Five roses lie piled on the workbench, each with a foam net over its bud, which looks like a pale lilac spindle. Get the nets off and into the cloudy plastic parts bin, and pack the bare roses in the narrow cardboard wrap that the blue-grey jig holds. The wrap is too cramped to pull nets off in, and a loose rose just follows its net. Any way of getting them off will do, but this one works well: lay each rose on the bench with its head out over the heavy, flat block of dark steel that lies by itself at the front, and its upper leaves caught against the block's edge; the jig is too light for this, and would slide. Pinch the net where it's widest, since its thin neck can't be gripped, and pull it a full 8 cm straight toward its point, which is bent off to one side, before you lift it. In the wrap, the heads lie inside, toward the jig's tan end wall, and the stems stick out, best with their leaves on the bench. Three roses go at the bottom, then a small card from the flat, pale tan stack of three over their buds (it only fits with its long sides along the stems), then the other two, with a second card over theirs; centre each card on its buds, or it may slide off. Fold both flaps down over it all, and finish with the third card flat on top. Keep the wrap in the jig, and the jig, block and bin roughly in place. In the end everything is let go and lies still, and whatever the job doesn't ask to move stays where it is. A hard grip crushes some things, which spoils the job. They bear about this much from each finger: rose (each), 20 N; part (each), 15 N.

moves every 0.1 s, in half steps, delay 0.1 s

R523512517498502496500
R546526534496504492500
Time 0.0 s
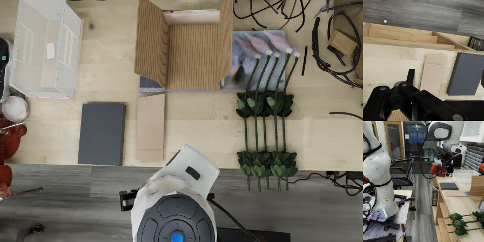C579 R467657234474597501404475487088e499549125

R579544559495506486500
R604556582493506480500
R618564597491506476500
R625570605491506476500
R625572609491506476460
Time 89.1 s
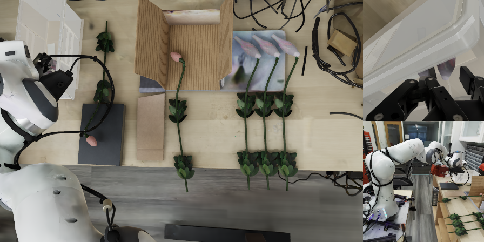C579 R364709314475591533435510424039e450626199

hold
hold
hold
hold
R502496498
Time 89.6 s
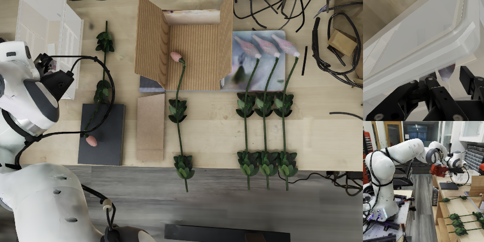C579 R364710314475591533435510424039e450626199

R504474496
R508452492
R511430487498496498500
R517416483498494496500
R523408483500482490500
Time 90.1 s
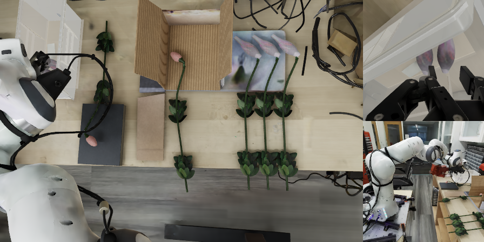C579 R364702314474590534436511424039e450620198

R529404481499470482500
R537404480501452472500
R543404484503438466500
R554408488504426460500
R564414489506418458500
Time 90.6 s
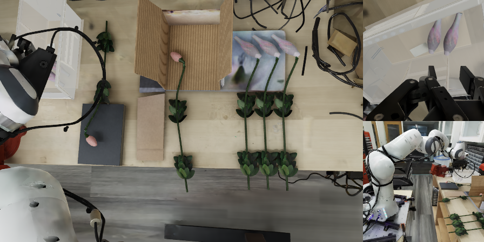C579 R369686313477592531459520411039e453608198

R574430491506412458500
R582442492506408458500
R588464490506406460491
R594480490506406460491
R595498486504406460492
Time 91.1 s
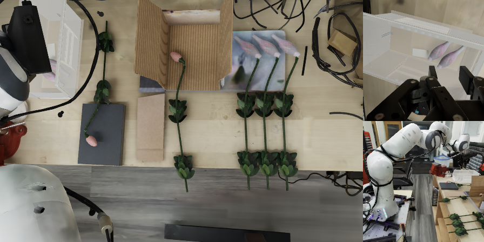C579 R381674313484595525520528406033e459600198

R597510484504406462500
R595524484504406464500
R595532484502404464500
R585544486503406466500
R574554489503408468500
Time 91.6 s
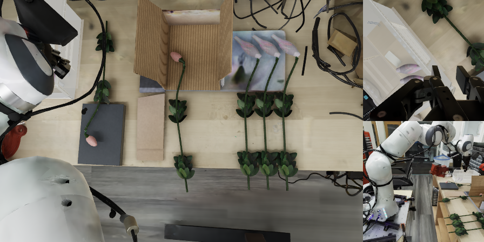C579 R398678312491598520575520437029e467594199

R556558492503416472500
R542560496503422474500
R528556501503434480500
R520556507501442482500
R513558515501458488500
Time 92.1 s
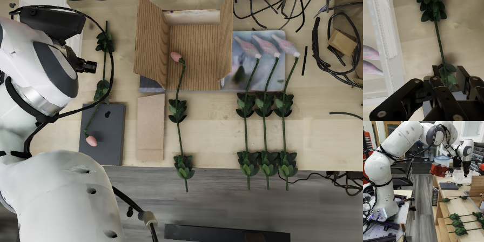C579 R409689309499599516599504483029e471593201

R507560522502472492500
R501544524504484498500
R497526524504492500500
R497510524
R497500524
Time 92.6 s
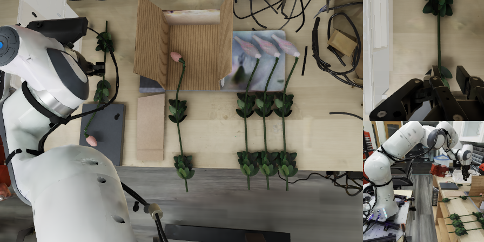C579 R410698309500599515600500499029e471597202

R497498524
R497498524
R497500520
R497504514
R496506508
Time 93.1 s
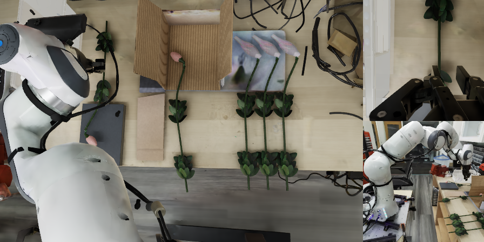C579 R410697311500599517600500501029e471598203

R498504502
hold
hold
R502496496
R502496496
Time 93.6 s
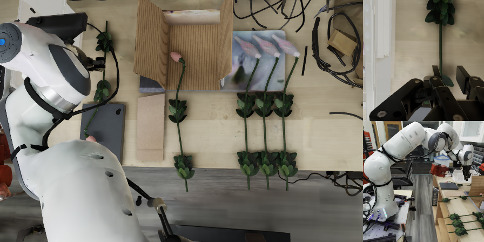C579 R410698312499598517600501500029e471600204

R502498496
R502498494
R502498496
R502498496
R502498498
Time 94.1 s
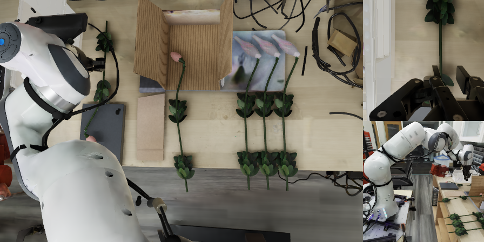C579 R410698312500599517600501499029e471600204

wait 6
R500522508
R501548518
R499574524
R495596532
R493604534
R492602536
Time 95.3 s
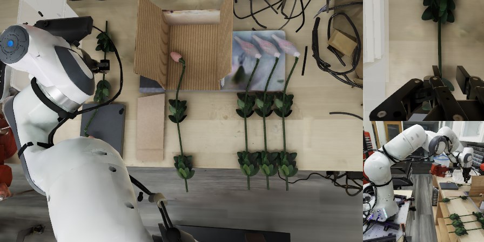C579 R411708313501599515600499499029e470605205

R489574532
R487546531506498504500
R489524526506498504500
R489510524506496504500
R491508520506496504500
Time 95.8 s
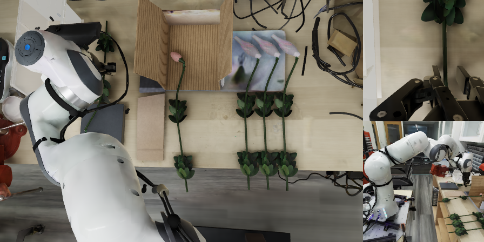C579 R410716315502599515600499498029e468614207

R493510518504496502500
R495514514
R496514510
R496510506
R498502502500498502478
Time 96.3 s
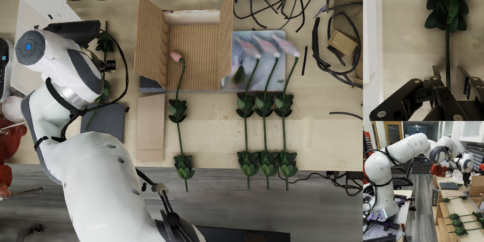C579 R409717317501599517600499499029e468616208

R500498500500500502478
R500494498500500500479
R502496496500500500489
R502496496
R502496496
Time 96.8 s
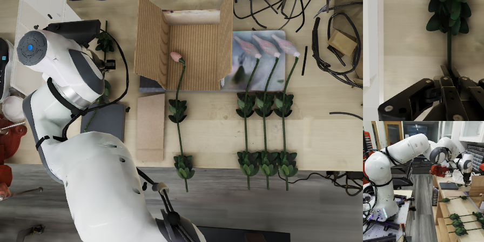C579 R409717318500598518600500500007e467617208

R502496496
R502496496
R502496496
R502496496
R502496496
R502498494
R502484500
R502470506
R502442508
R502420504
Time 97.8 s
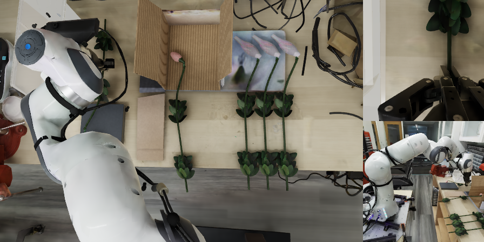C579 R409714319500598519600500500007e468615207

R504434498
R504458494
R501486488492502500500
R501504486492502502500
R499510486492500502500
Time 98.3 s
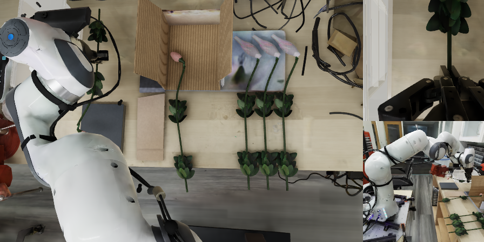C579 R409705320501598520600499500007e468611207

R499508488494500502500
R500504492
R500502496
hold
hold
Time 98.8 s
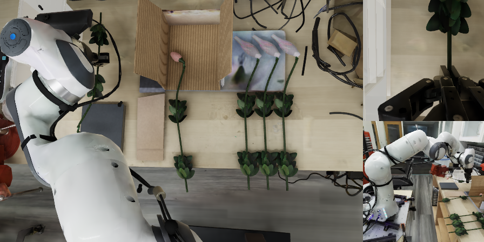C579 R410706318501598518600499500007e468611207

hold
hold
hold
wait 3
R497480480500512506500
R494458460499526512500
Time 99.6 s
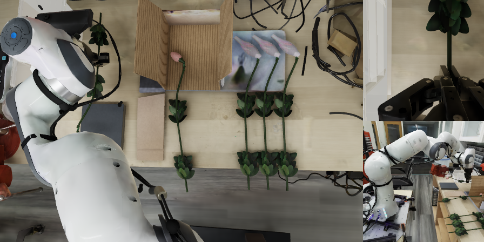C579 R409706318500599517600500500007e469610206

R493442420497548522500
R493430388497568528500
R500430360493582532500
R511434341491590532500
R523440341487594533500
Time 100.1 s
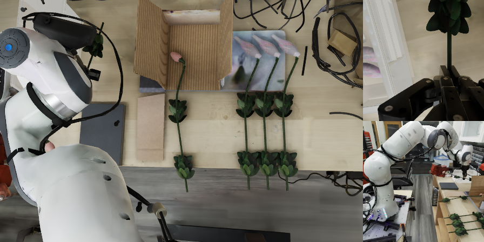C579 R404697306488598516593516468007e473594201

R533444346485596533500
R544448360483600533500
R551450376481600531500
R565452391481602529500
R574454405479602527500
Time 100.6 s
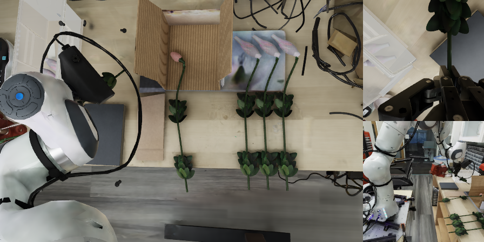C579 R405688283476596514555525420007e479572187

R593456418479602525500
R605456425479602523500
R621458437479604519500
R632458442479604517500
R638460450479602515500
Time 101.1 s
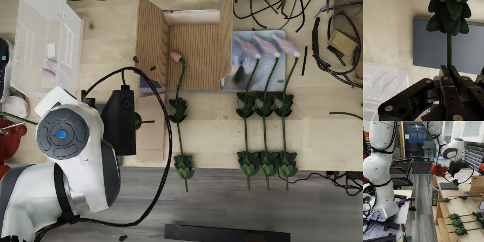C579 R420682270470594514494513401007e485560172

R644462458479602515500
R645468464477602513500
R643470466477602513500
R639478468473602513500
R635482470471602513500
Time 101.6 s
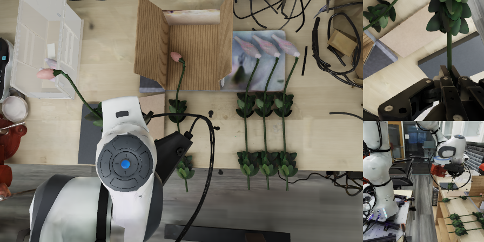C579 R445678263471594518437495422007e490553159

R635496478466600507500
R634508486464600504500
R624544503459582488500
R617576517455566474500
R590600534454540466500
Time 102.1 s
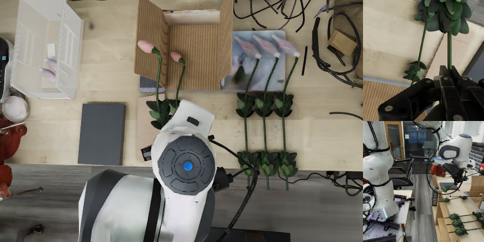C579 R469681259478597511406481471007e493553156

R564616551456522466500
R541616560465510471500
R529610563473504475500
R520596557483504481500
R514582551489504484500
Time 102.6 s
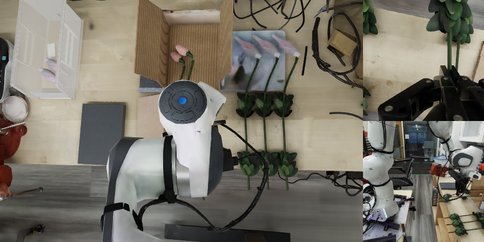C579 R478701263494599488402492484007e495562176

R514564541495504488500
R513552531498504490500
R515544525500504490500
R515542523502504490500
R515544523504504490500
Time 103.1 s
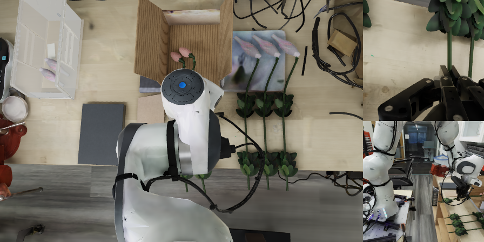C579 R478710265495599484402492484007e495568186

R513546525506504490500
R513536525506504490500
R513524525506504490500
R515514525506504492500
R515508525506504492500
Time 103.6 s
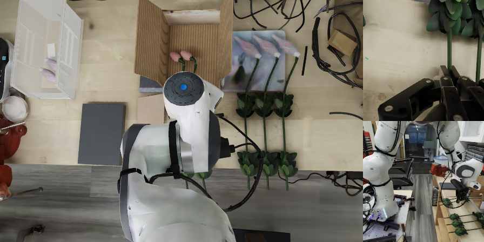C579 R478716265495598483402493484007e494571189

R515506523506504492500
R515506521506504492500
R511506518504504492500
R507506512502502494500
R502504508
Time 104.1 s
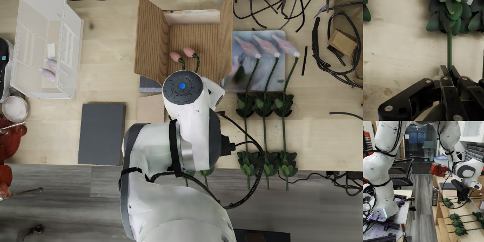C579 R480716267498599485401496485007e494572190

R500502504
hold
hold
hold
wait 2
R500498498500500502522
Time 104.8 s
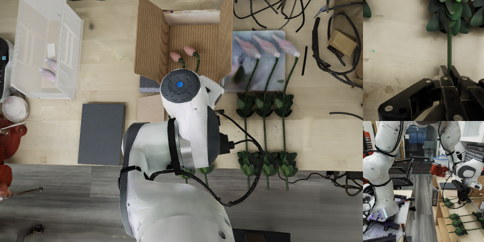C579 R480717268499599485401497486007e493573190

R500498498500500502522
R500498498500500502521
R500498498500500502511
hold
hold
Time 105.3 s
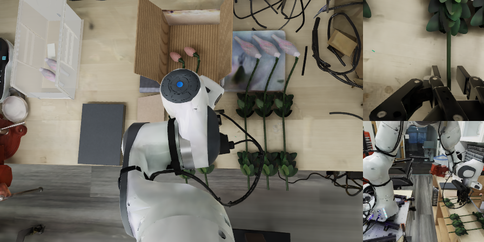C579 R480717268499599485401497486029e493573190

hold
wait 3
R496498496
R496498496
R496472500
R498444504
